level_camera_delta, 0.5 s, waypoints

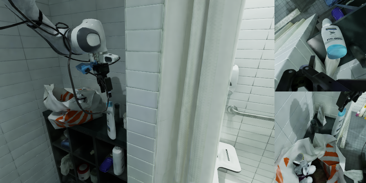R -156 241 636, 10 99 4, -54 2 84, 84. Camera 502, 0 33 94, 100 -1 0

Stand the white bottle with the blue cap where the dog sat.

R507506507502499502500
